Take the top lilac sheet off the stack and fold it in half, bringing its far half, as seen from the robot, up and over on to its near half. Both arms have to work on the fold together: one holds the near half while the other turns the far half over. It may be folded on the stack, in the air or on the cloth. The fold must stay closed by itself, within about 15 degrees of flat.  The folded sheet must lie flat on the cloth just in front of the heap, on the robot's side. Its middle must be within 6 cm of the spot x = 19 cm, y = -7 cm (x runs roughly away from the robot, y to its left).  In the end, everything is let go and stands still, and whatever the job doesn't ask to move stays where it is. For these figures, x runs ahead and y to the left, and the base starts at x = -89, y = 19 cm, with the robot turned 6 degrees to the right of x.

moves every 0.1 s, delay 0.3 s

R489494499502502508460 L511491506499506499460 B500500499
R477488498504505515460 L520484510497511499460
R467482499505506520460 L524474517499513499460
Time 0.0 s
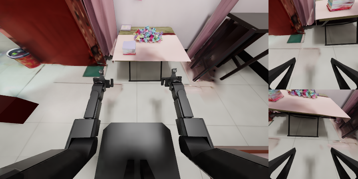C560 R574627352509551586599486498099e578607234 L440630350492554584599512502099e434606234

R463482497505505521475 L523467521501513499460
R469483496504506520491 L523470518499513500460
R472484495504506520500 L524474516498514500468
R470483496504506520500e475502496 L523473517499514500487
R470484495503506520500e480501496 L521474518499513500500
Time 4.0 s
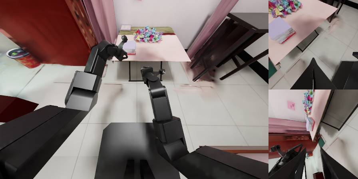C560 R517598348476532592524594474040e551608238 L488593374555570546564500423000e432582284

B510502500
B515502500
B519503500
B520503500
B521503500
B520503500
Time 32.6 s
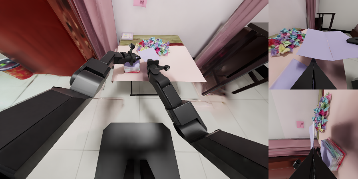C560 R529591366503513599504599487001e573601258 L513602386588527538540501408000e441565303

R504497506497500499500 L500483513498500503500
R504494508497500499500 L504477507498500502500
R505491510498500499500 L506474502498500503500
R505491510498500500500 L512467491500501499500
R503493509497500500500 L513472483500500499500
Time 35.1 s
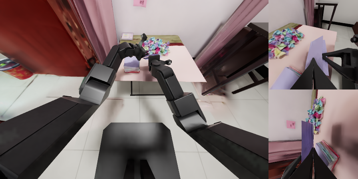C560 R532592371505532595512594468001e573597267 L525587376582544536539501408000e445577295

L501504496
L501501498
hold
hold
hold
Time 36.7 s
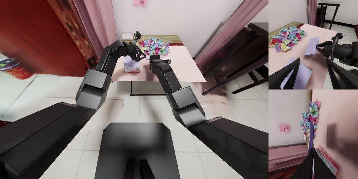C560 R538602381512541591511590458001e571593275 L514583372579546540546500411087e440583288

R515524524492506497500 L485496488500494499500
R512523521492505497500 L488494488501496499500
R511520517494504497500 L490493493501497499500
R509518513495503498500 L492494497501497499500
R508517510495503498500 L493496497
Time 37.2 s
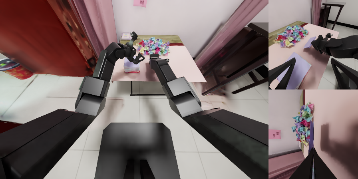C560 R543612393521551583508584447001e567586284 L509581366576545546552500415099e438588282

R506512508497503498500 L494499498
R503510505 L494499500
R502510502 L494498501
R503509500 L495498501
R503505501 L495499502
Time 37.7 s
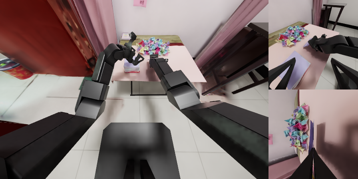C560 R546619398525555580506581442001e564581290 L508580364575545548554501416099e437590280

R501504501 L495499502
R500505501 L496500501
R499505501 L498500501
R500502501
R501498501
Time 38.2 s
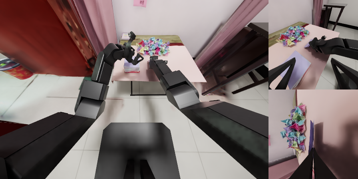C560 R546623398525555579505581442001e563581291 L507580365575544549554500416099e437590280

R501498501
R501497501
hold
R500498501
R500498501
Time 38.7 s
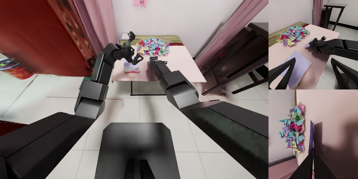C560 R546624398526555579506581441001e563580291 L506580365575544549554500416099e437590279

hold
R500500499499500499514
R500501498499500500509
R500503496499499502506
R501506492499499503500
R503505489498499505500
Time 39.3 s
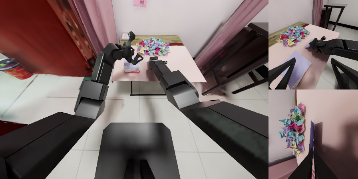C560 R547624398526556579507580441010e563581290 L506580365575544549554500416099e437590279

R504510484495498507500
R510508488497500505500
R513503492498501504500
R508504490497500505500
R508504490497500505500
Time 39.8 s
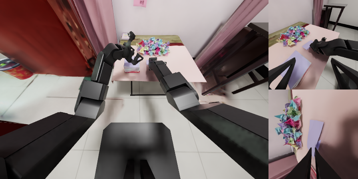C560 R544625395519560578505578438009e564583289 L506580365575544549554500416099e437590279

R509506489496500505500
R510504490496500505500
R509503490496500506500
R509503491497501504500
R509504494
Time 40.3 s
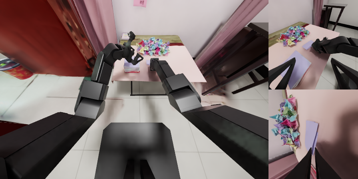C560 R544625392513566574501575433009e567584286 L506580365575544549554500416099e437590279

R507504496e500505493
R507505496e500505494
R505505495
R500506495
R501505496
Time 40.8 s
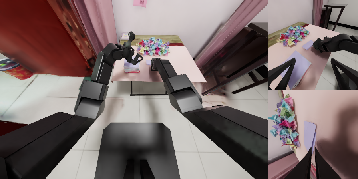C560 R547625391511568573498573432009e568585285 L506580365575544549554500416099e437590279

R502502499
R501500500
hold
hold
hold
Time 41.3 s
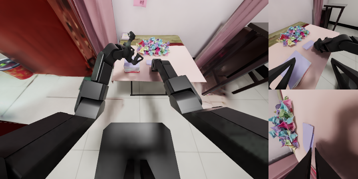C560 R547626389511568572498573432009e568586284 L506580365575544549554500416099e437590279

hold
R500498508498499504491
R500496516495498507491
R503496524496500504500
R504493529
R502501515
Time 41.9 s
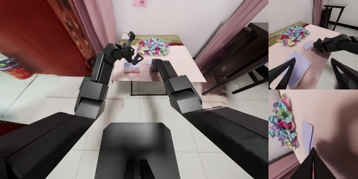C560 R546628390505572570496570429000e568584286 L506580365575544549554500416099e437590279

R497509508497500499500
R495506512
R496503511
R497501509
R498505505
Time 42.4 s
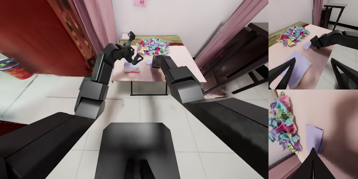C560 R548628399505572570492570429000e567575294 L506580365575544549554500416099e437590279

R497509502
R497506503
R496503503
R496503503
R496507501
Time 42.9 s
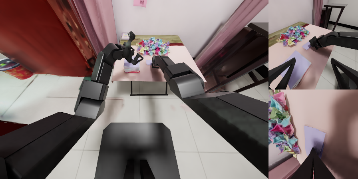C560 R549631402505572570492570429000e565570299 L506580365575544549554500416099e437590279

R496506499
R497505497498499499500
R497503498
R497503498
R498503498
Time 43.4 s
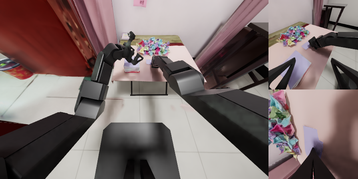C560 R548631404505570571492571430000e564568301 L506580365575544549554500416099e437590279

R498503498
R498503498
R498503498
R498500498
R498497500
R498494502
R498490503
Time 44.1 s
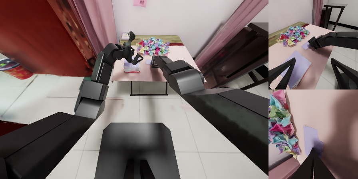C560 R548631403505571570493570429000e563567301 L506580365575544549554500416099e437590279

R498485504
R498479506
R500468505503500501500
R503459504504500501500
R506452502507501502540
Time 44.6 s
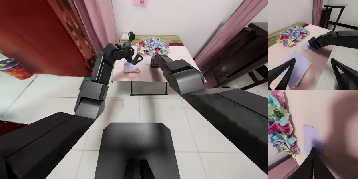C560 R547629402506574567495568426000e564568300 L506580365575544549554500416099e437590279

R514450499508502501540
R516451492509501502540
R515451485510501502540
R519449478512501501540e510531469
R520448473513500502540e508531467
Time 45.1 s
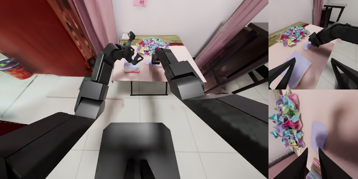C560 R546615398505574567496568426042e567576294 L506580365575544549554500416099e437590279

R515460485512502502526
R508473498509501501512
R508486502504501500500
R509488502503501500500
R508488503503501500500
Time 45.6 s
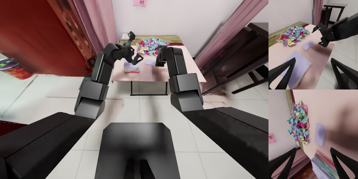C560 R550602388504566575496575434099e569586284 L506580365575544549554500416099e437590279

R509488503503501500500
R508490502
R506494501
R502497501
hold
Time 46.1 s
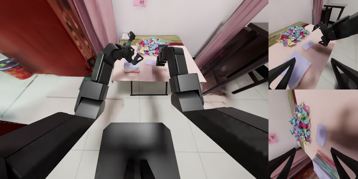C560 R552600388505565576496576435099e570586284 L506580365575544549554500416099e437590279

hold
hold
hold
hold
hold
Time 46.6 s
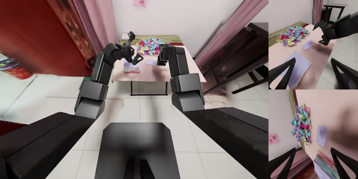C560 R552600388506564576495576436099e571586284 L506580365575544549554500416099e437590279

hold
hold
hold
hold
hold
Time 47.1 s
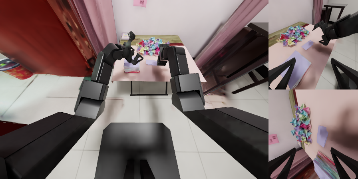C560 R553600388505565576495576436099e571586284 L506580365575544549554500416099e437590279

hold
hold
hold
hold
hold
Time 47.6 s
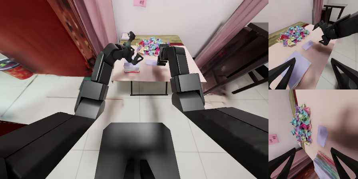C560 R553600388505565576495576436099e571586284 L506580365575544549554500416099e437590279

done
